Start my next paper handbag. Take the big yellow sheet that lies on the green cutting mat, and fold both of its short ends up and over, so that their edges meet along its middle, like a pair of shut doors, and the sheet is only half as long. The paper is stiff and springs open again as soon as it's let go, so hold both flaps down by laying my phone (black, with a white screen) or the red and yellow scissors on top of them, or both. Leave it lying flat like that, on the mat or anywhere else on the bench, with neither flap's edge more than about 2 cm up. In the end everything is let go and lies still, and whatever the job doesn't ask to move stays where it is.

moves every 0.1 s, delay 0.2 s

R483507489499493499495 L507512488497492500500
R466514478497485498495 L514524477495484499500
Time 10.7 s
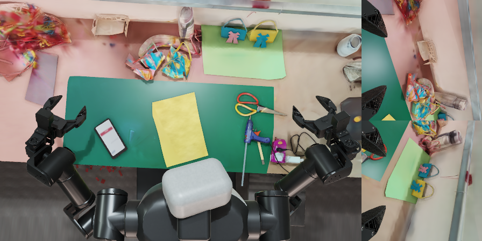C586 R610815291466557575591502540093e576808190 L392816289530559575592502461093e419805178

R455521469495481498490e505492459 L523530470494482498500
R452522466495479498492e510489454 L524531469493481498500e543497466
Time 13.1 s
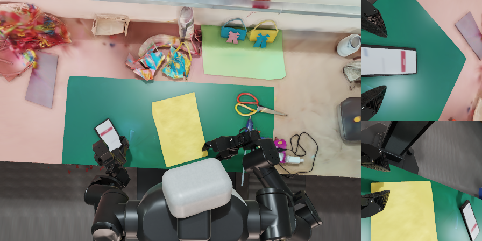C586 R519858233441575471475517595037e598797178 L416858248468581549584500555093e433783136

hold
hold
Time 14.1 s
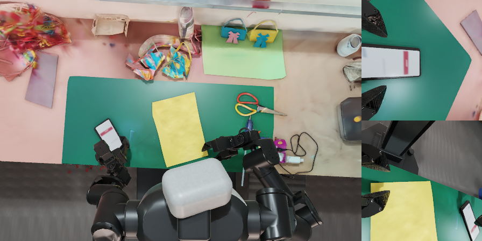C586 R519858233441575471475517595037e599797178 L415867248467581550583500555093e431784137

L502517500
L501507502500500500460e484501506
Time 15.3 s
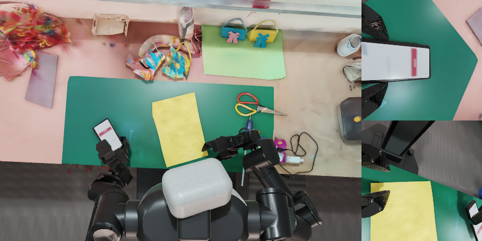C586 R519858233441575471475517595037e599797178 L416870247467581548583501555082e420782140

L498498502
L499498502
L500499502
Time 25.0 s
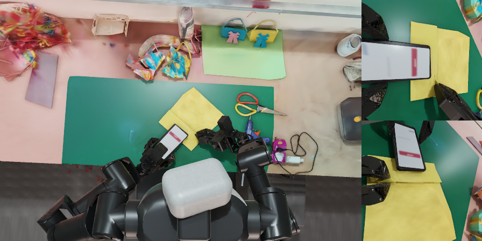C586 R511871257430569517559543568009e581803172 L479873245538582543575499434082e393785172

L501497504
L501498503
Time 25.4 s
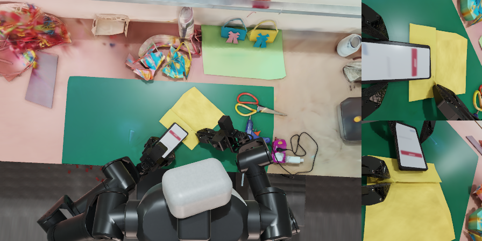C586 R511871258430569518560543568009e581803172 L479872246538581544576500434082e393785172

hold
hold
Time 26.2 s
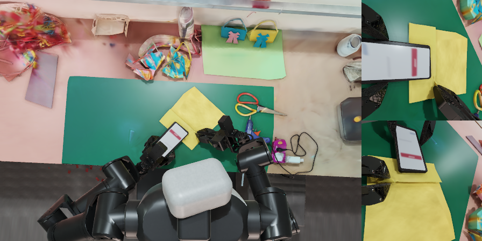C586 R512871258430569518560543568009e581803172 L479874247539581544574500433082e393786173

R499499500499500500515e507499504 L501502498
R501487501499500500523e510499505 L501501498
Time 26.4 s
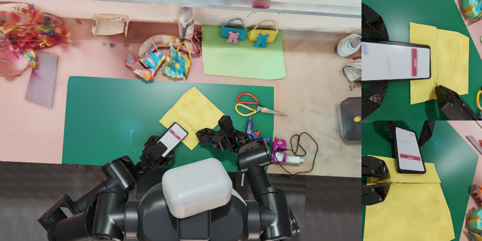C586 R512871258430569518560542568009e581803172 L479875247539581544574500433082e393786173

R502475503501499500516 L501501498
R516476517507500495511 L501501498
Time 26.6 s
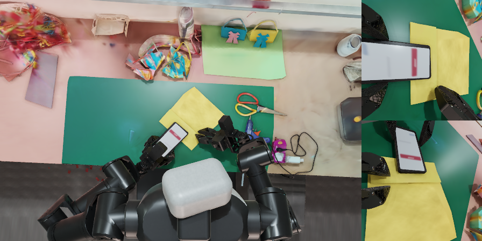C586 R512870257431570518560543567021e582803172 L478875247539581544574500433082e393786173

R531483529512500490505 L501501498
R541489536514501488500
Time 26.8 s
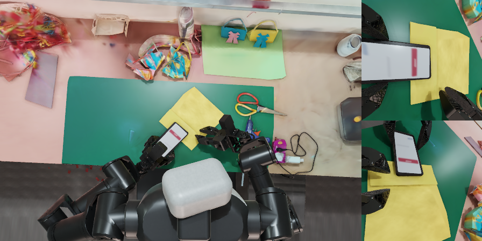C586 R513865259431570519561541568031e584803173 L479875247539581544574500433082e393786173

R542491538514501488500
R539493534513501488500
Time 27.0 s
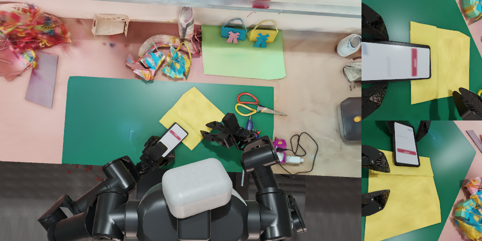C586 R521863265437573526564529571034e587802174 L479875246540581544574500433082e393786173

R535493531512500489500
R525495522508500492500
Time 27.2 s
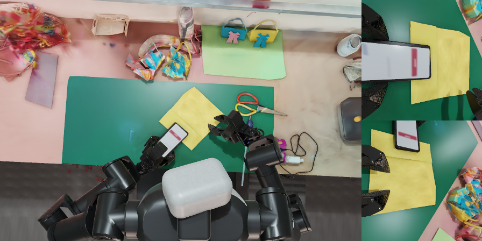C586 R529861273444576534566516573035e591800175 L479875246540581544574500433082e393786173

R518497516506501495500
R508499508503500498500
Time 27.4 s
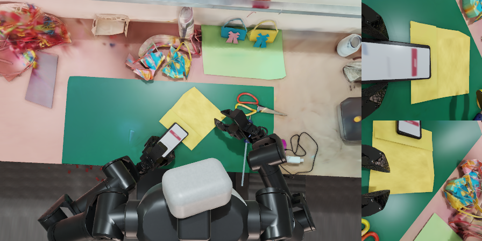C586 R535860278450577540567506574035e594799176 L479875246540581544574500433082e393786173

R504501502
hold
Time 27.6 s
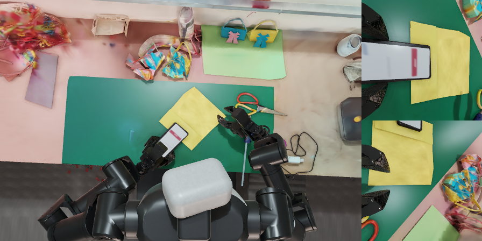C586 R538859281452576543567501574035e595799176 L479875246540581544574500433082e393786173

hold
hold
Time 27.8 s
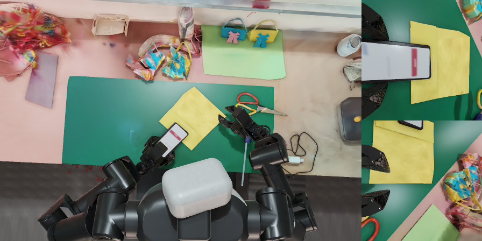C586 R539859281452576543567500574035e595799177 L479875246540581544574500433082e393786173

hold
hold
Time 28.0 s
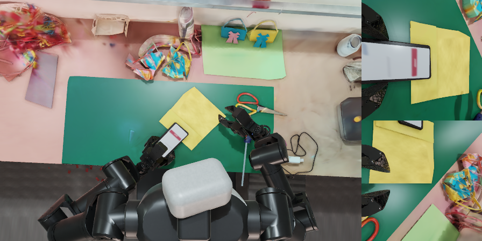C586 R539859282452576543567500574035e595799177 L479875246540581544574500433082e393786173

hold
hold
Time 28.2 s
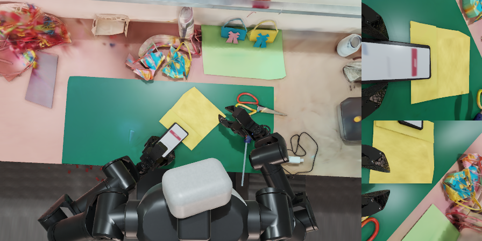C586 R539859281452577543567501574035e595799177 L479875246540581544574500433082e393786173

R498515501
R495529503
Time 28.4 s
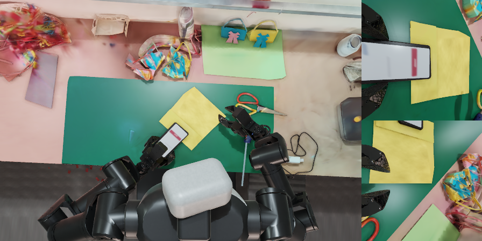C586 R539859281452577543567501574035e595799177 L479875246540581544574500433082e393786173

R495531501
R496524501
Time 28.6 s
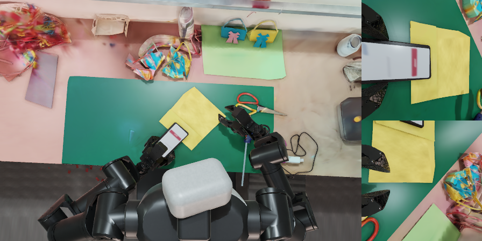C586 R539863282452576543567500574035e595799177 L479875246540581544574500433082e393786173

R498517501
R499512499
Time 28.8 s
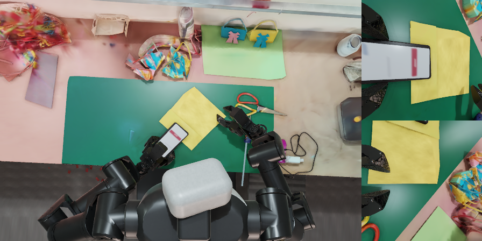C586 R538869282452577543567501574035e593800178 L479875246540581544574500433082e393786173

R499506500500500500466
R499503500500500500466
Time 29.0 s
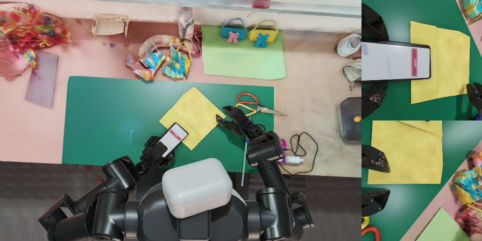C586 R538872283452577543567501574035e593800178 L479875246540581544574500433082e393786173

R498500500500500500476
R499500500501500500493
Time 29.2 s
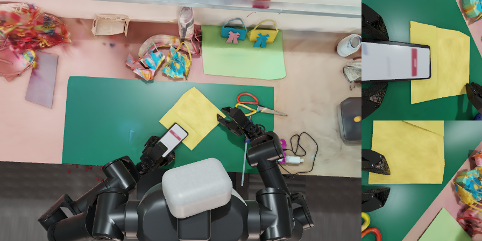C586 R538873282452577542567501574017e592801178 L479875246540581544574500433082e393786173

R499500500501500500493
R499500500500500500493
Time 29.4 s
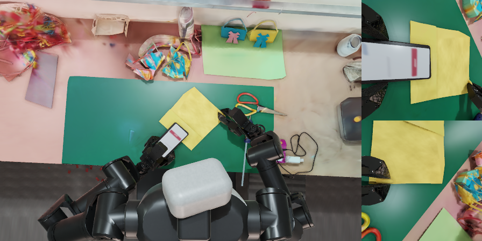C586 R538873283452577543567501574009e592801178 L479875246540581544574500433082e393786173

hold
hold
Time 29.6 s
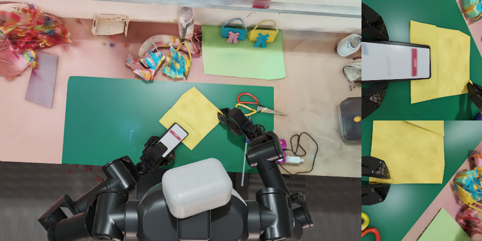C586 R538873283452577543567500574009e592801178 L479875246540581544574500433082e393786173

hold
hold
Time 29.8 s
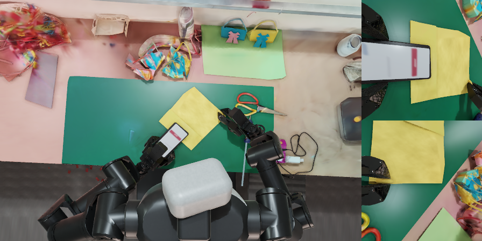C586 R538873283452577543567500574009e592801178 L479875246540581544574500433082e393786173

R499491499499500501493
R498483499497500503493
R497475498497500504493
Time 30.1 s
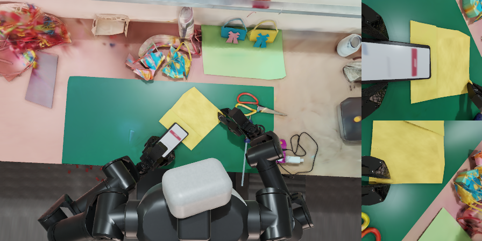C586 R537873282452577543567501574009e592801178 L479875246540581544574500433082e393786173

R496473497497500504493
R492472492496500504493
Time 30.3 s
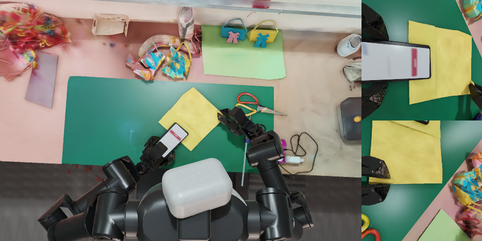C586 R537869281450577540567505574009e593801178 L479875246540581544574500433082e393786173

R489473489495500504493
R484476485495500505493
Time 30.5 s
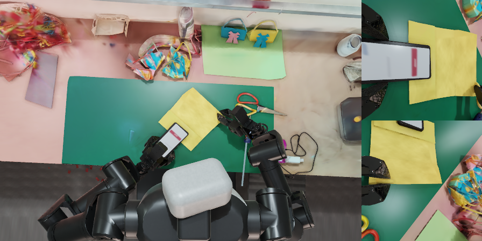C586 R535864280448577538567509574009e593800179 L479875246540581544574500433082e393786173

R481480482496500506493
R478488478495500506493
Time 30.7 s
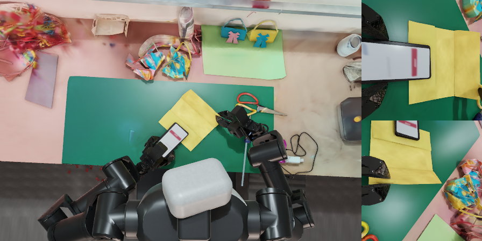C586 R533859277446577535567514573009e593801179 L479875246540581544574500433082e393786173

R477496475494500506493
R477504475494500506493
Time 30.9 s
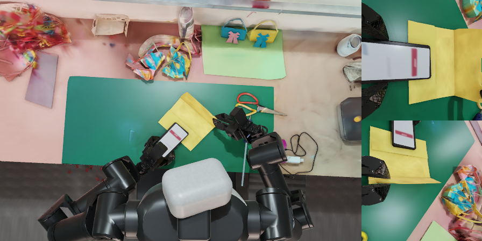C586 R529856273443575532566519572009e592801178 L479875246540581544574500433082e393786173

R477510475493500506493
R481518478493500506493
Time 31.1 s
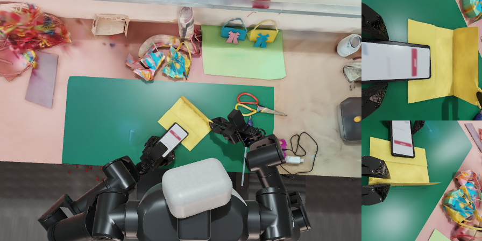C586 R524855269440574530565524572009e590801176 L479875246540581544574500433082e393786173

R485523482494500505493
R491526486494500504493
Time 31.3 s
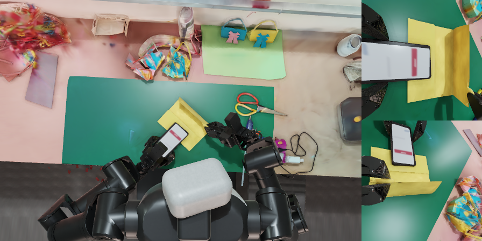C586 R520857264437573526564531570009e587801173 L479875246540581544574500433082e393786173

R495527490495500504493
R499525494496501503493 L500496500
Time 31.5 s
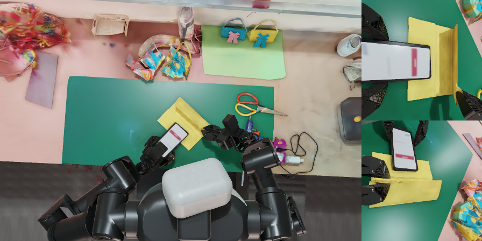C586 R517862261434571523562536569009e586802172 L479875246540581544574500433082e393786173

R500523495495501502493 L500493501
R500513498497500502493 L509492513
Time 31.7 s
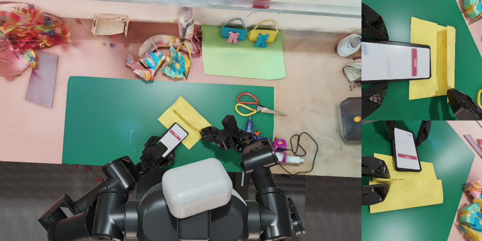C586 R516867259432570521561539568009e585802172 L479875246540581543574500433082e393786173

R500504500 L517493525
R502503499 L530493540
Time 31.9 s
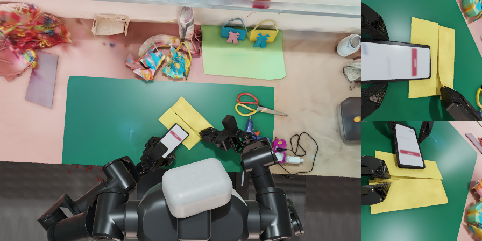C586 R515870259431569520561542567009e584802172 L479874246539581543574500432082e394787174

R502503499 L534496547
R500502496 L531494543
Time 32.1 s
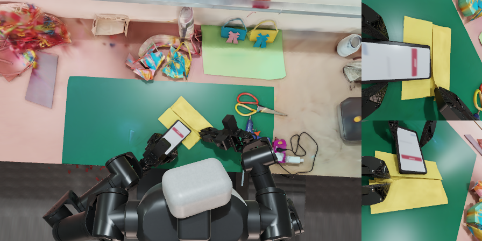C586 R515871259430569520561542567009e584802172 L483874251539582542574500432082e398791177

R491500489497499502493 L528489540504499498490
R486500484496498503492 L519492529504499497490
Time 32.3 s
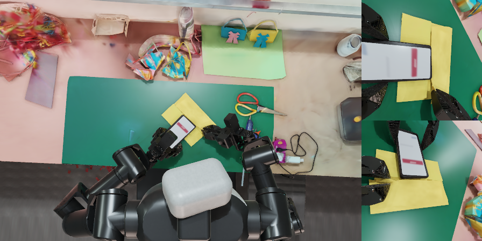C586 R519871262433571523563538567009e584802173 L488876257538583540573500432082e404797182

R485500484496497504492 L513496520504499497490
L499509501e504502498
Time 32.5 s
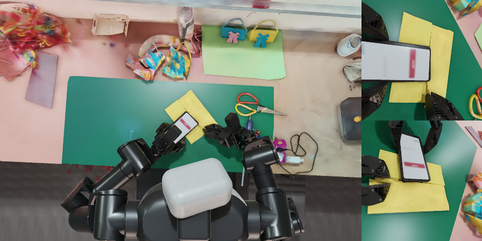C586 R518871261432570522563540567010e584802173 L492875263539582542574500432083e408801186

L501505500
L502501500
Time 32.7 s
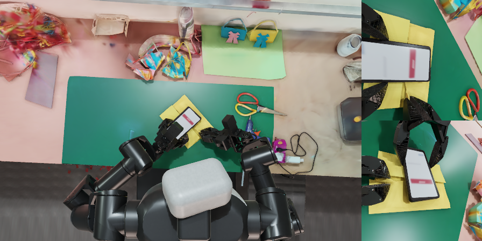C586 R515871258430569519561543567009e584802172 L493875266539581544574501433082e409802187

Re505499502
Re505499502
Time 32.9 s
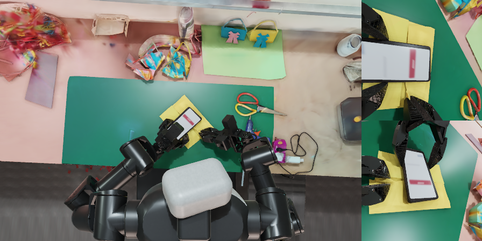C586 R515871258430569519561543567009e584802172 L494875266539581544574501432082e410802187

hold
hold
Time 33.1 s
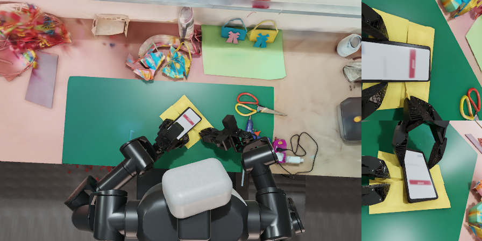C586 R516871258430569519561543567009e585802173 L494875266539581544574501433082e410802187

hold
L499501501500500500514
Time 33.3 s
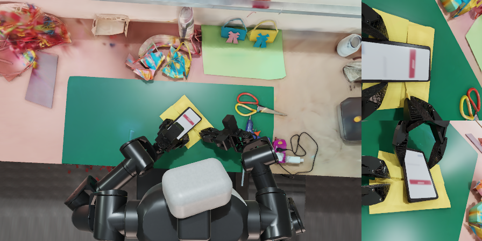C586 R516871258430569519561543567009e585802173 L494875266539581544574501433082e410802187

L499501501500500500511
R500499499500500500514 L499501500500500500509
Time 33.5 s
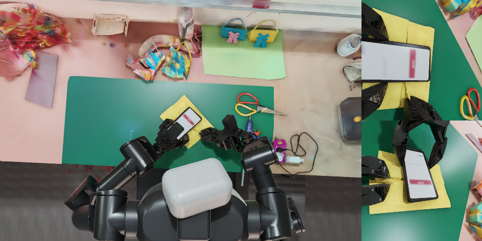C586 R516871259431569519561543567009e585802173 L494875266539581544574501433083e410802187

R500499499500500500514 L500500500500500500505
R503486503500500500522 L500498500
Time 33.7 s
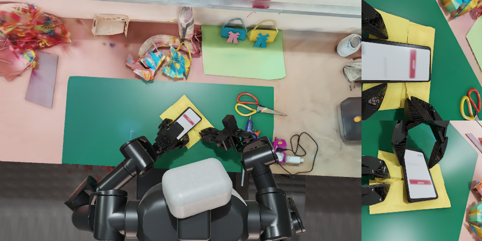C586 R516871259431569519561543567010e585802173 L494876266539581544574501433089e410802187

R506475507500500500515 L500496500
R515464520501500500523 L493477496
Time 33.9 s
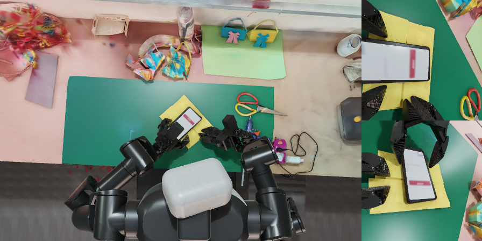C586 R516871258431570518561543567020e586802173 L494876266539581544574501433092e410802186

R523460528501500500517 L486460491
R526462533502501500521 L472454487
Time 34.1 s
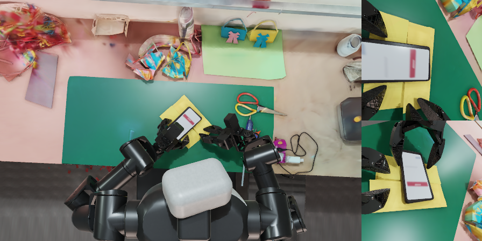C586 R518865260431570518561544566032e587802175 L493874265539581543574500432092e410802186

R524466531502501500514 L462455483
R518475522502500500513 L466467485
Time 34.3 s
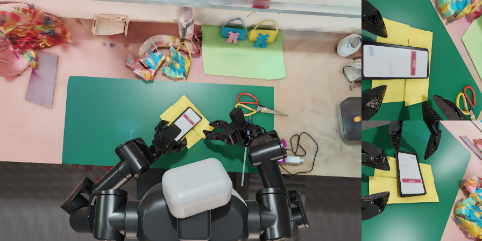C586 R522858265431570518561544566045e590802180 L490866262540581543574500432092e406799183

R513482517502500500508 L476477491
R506491508500500500505 L488489495
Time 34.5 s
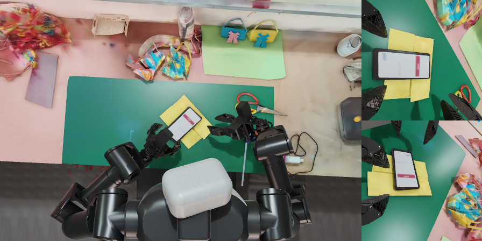C586 R527852270431570518561543566054e592802184 L483857259540581543574500433092e401795179

R502496504 L495496499
hold
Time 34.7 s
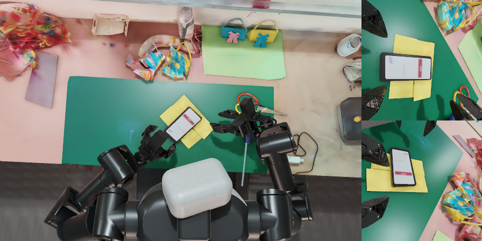C586 R529849273431570519561543567059e593802187 L479854257539581544574500433092e398792176

hold
hold
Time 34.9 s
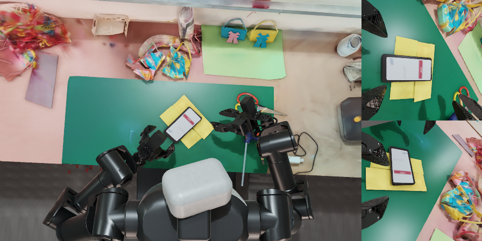C586 R529849274431570519561542567060e593802188 L478853257539581544574501433092e397791176

hold
hold
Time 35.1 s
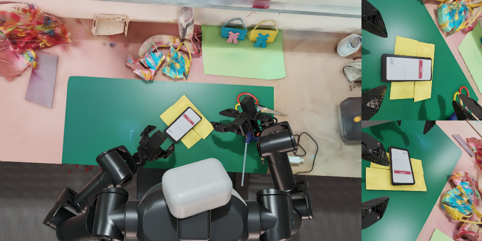C586 R529849274431570519561542567060e593802188 L478853257539581544574501433092e397791176

hold
hold
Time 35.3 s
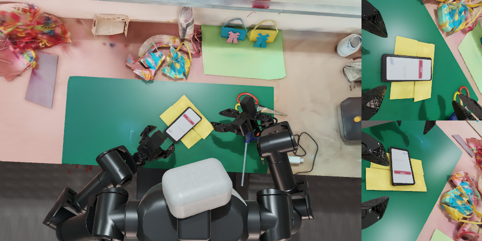C586 R529849273431570519561542567060e593802188 L478853257539581544574501433092e397791176

hold
hold
